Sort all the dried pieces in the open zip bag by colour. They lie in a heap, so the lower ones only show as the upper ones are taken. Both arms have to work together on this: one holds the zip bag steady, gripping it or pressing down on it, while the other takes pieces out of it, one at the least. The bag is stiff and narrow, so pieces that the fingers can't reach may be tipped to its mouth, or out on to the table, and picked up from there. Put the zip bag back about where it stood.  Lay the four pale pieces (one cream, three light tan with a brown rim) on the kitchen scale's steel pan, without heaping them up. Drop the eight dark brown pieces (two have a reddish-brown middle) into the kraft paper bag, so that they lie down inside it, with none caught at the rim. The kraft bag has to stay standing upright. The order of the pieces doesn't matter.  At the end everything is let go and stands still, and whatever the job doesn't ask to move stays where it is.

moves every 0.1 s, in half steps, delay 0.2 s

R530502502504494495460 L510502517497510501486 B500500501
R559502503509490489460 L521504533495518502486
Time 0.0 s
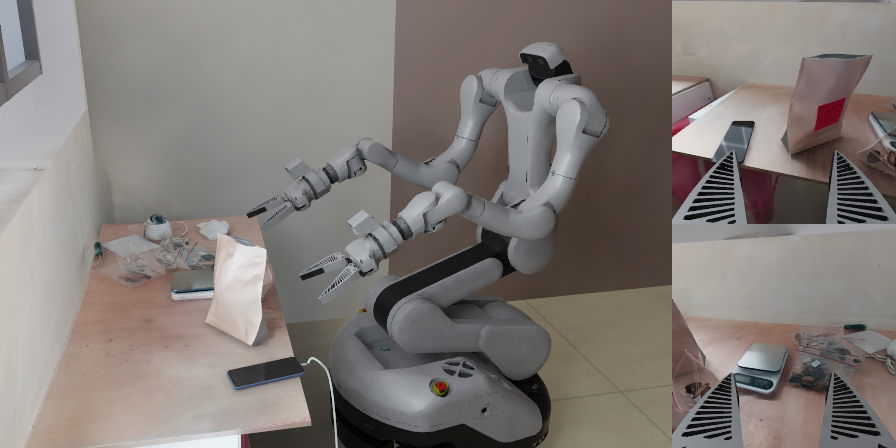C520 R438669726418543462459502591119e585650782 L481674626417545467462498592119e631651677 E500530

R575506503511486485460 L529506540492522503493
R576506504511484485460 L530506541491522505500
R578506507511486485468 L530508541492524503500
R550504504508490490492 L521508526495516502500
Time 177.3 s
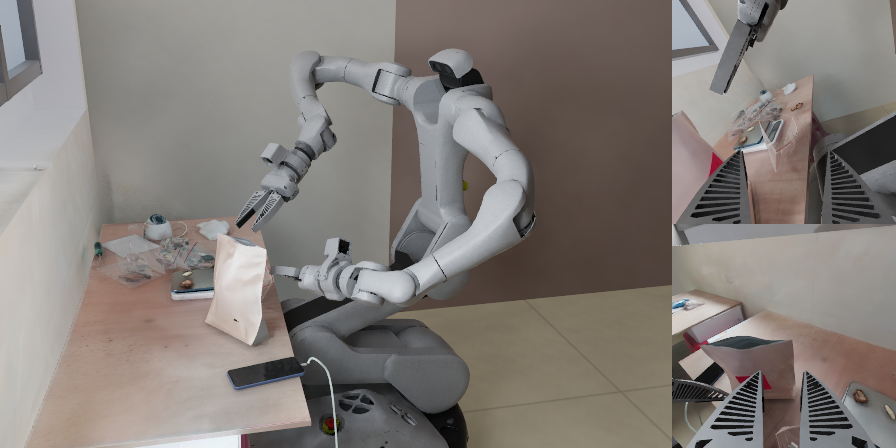C520 R441650664448557436426508567051e479580803 L469675649446532578580546537103e581603587 E500530

R496518537508508490500
R496530554510512485500
R492532565513514483500
R489532567513514483500
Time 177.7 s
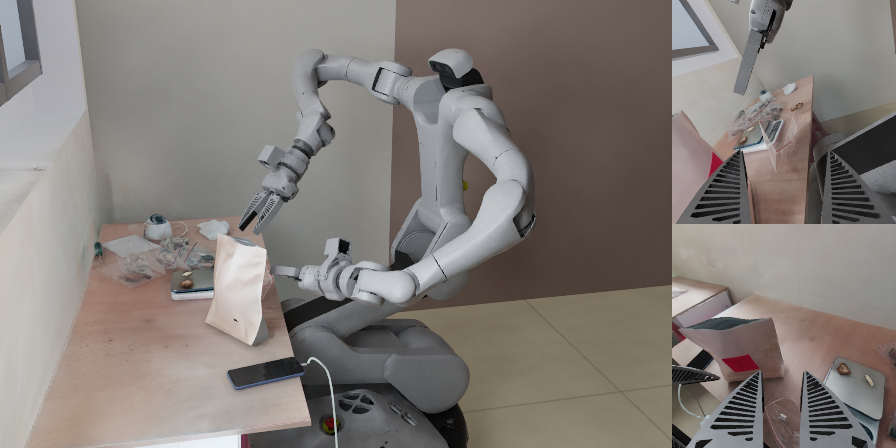C520 R441656674450566444432510572051e482579806 L469675649446532578580546537103e581603587 E500530

R487534566514514482500
R489534562513514483500
R487532561513514483500
R490536565514514482500
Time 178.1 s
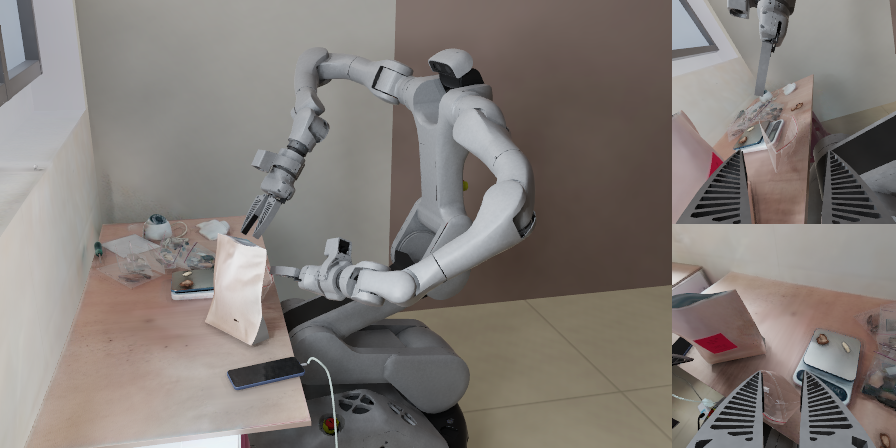C520 R440664687454576455440511579051e484578809 L469675649446532578580546537103e581603587 E500530

R488534560513512483500e500478500
R488536560513512483500e498476495
R484528554513512483500
R486528553513512483500
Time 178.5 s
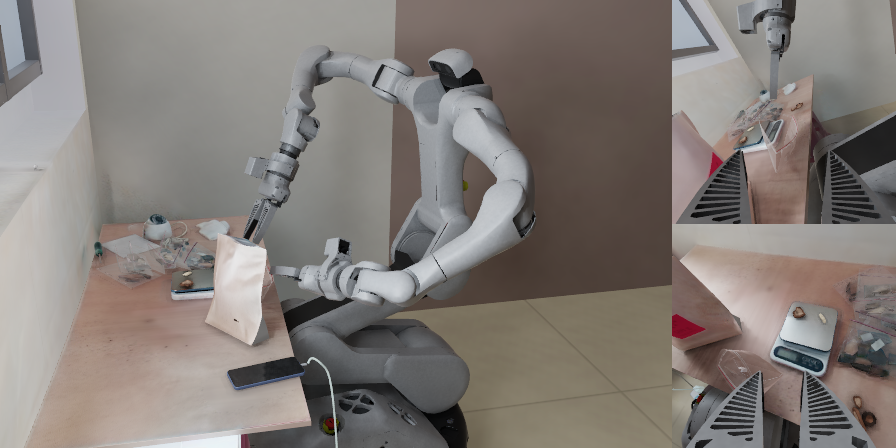C520 R439672700461586466449511586051e485577810 L469675649446532578580546537103e581603587 E500530

R490534554513512483500
R490538558515514482500
R491536557515512484500
R493540557513512483500
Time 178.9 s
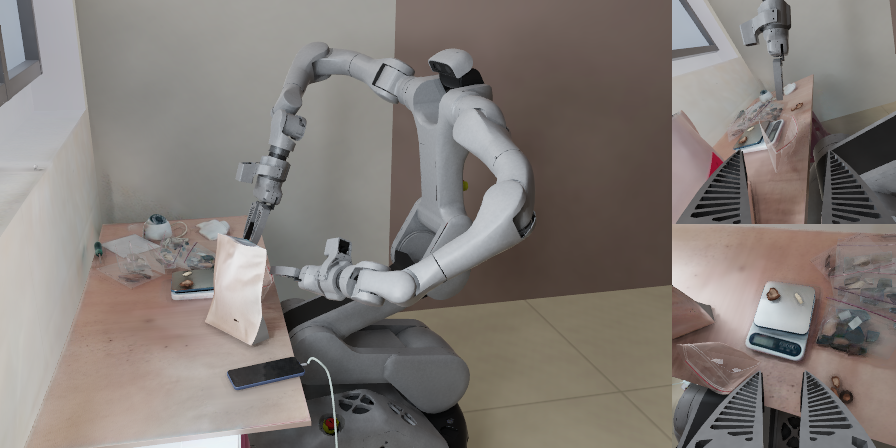C520 R436679711469592477459509591051e484574809 L469675649446532578580546537103e581603587 E500530

R495540558514512482500e485480479
R494536554514512482500e480476473
R490512526507506492500
R492512521505504493500
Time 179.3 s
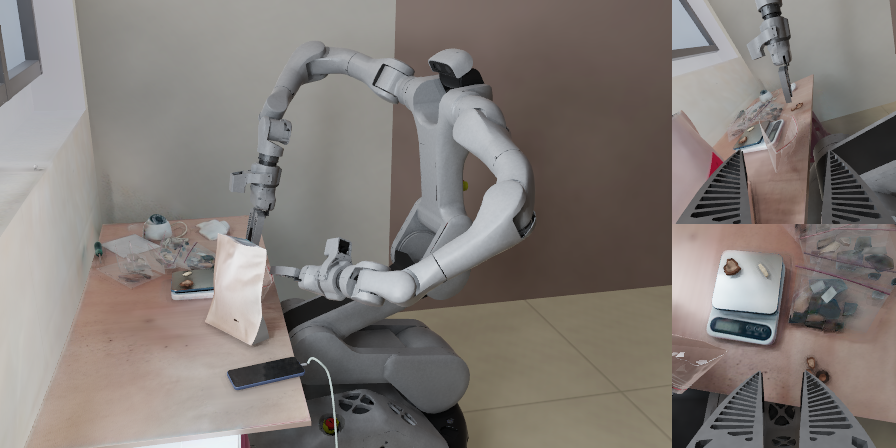C520 R435688723480597488468505595051e481573806 L469675649446532578580546537103e581603587 E500530

R500516523505506491500
R499518525507506492500e488486480
R500516522505504491500e488484480
R496506511504502495500
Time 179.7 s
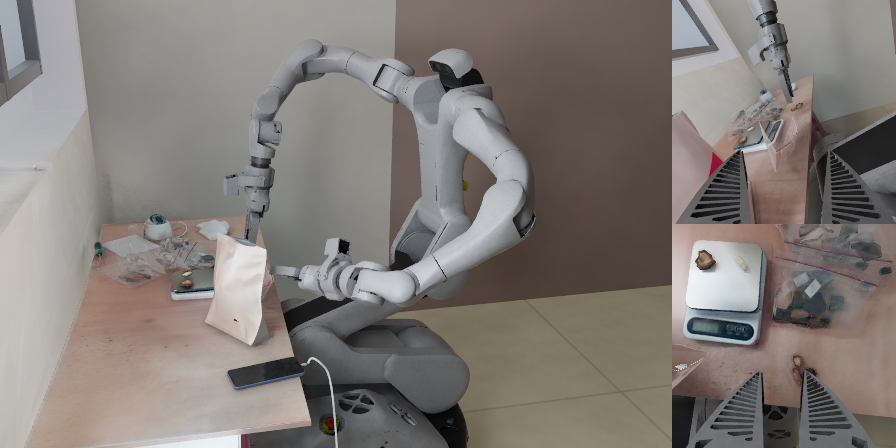C520 R434691729485599493473502596051e479571803 L469675649446532578580546537103e581603587 E500530

R496504509503502497500
R500506511504502495500
R501508513504502495500
R500508511504502495500
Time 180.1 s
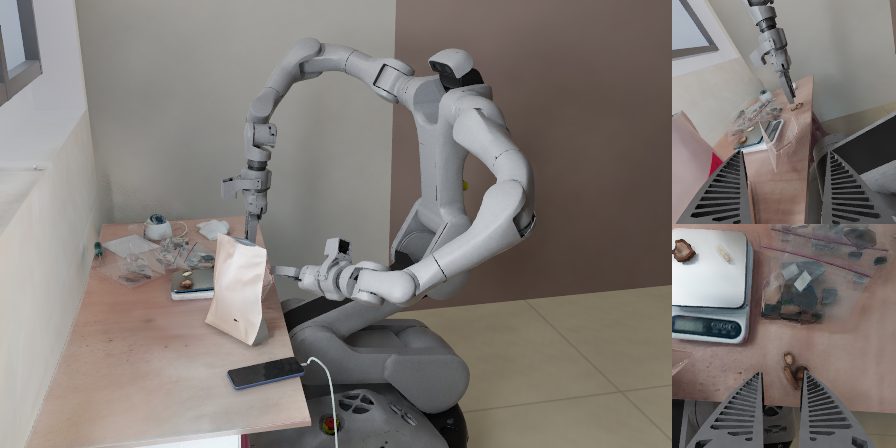C520 R433693732488599496475501597051e478570800 L469675649446532578580546537103e581603587 E500530

R503506510
R502504505
Re498490495
Re498490495
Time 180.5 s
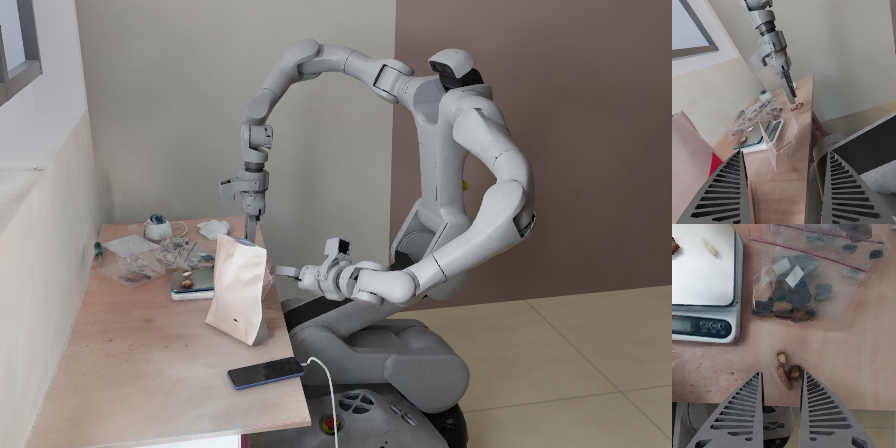C520 R433694734490600498476499597051e477570799 L469675649446532578580546537103e581603587 E500530

R496494494
R496494494
R498494495
R498494495
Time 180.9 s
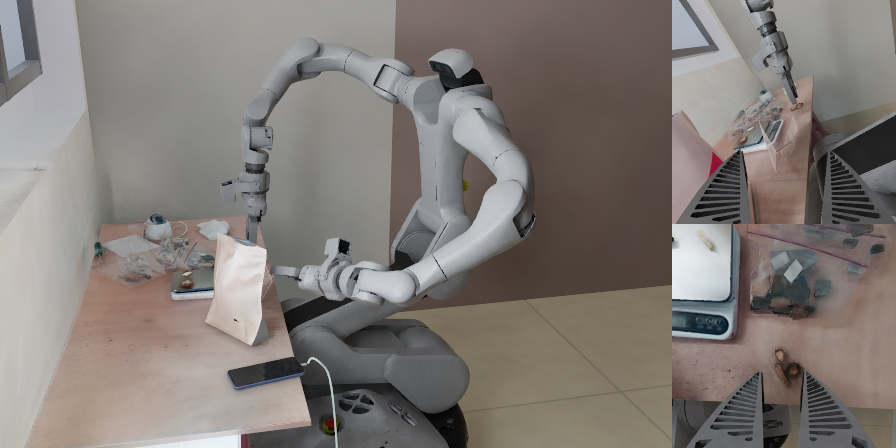C520 R434695735491600499476499597051e477569799 L469675649446532578580546537103e581603587 E500530

R499498497
hold
hold
R489506496500492500478
R479512492500482500478
